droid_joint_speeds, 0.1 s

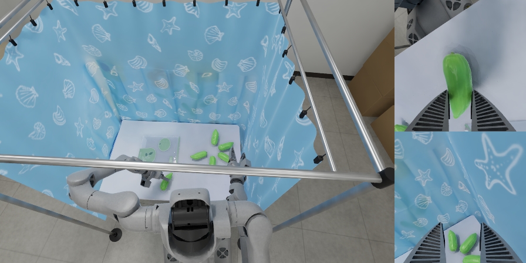R joints -108 -2 -2 -165 34 -26 -34, 399 -277 344, 91 -21 -37, -37 -83 -42, 71. L joints -23 73 113 -110 90 -38 0, 369 193 47, 7 -40 -92, 52 80 -31, 42. Camera -143 -28 1417, 55 -1 -84, -6 -100 -2

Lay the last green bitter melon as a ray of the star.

[0.00, 0.00, 0.00, 0.00, 0.00, 0.00, 0.00, 0.40, -0.10, -0.26, -0.13, 0.17, -0.91, -0.09, -0.58, 0.70]
